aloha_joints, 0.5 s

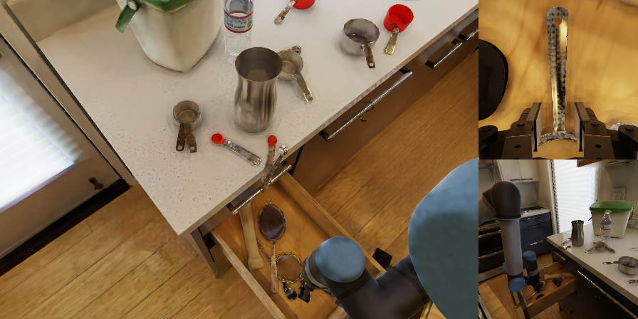R joints -188 -25 123 -188 -90 152, 444 74 -281, 0 0 -100, -35 94 0, 26. Camera 488 268 552, 35 -29 -89, -64 -77 0
[-3.279, -0.435, 2.146, -3.279, -1.572, 2.651, 0.30]

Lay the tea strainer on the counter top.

[-3.279, -0.430, 2.146, -3.284, -1.572, 2.649, 0.00]
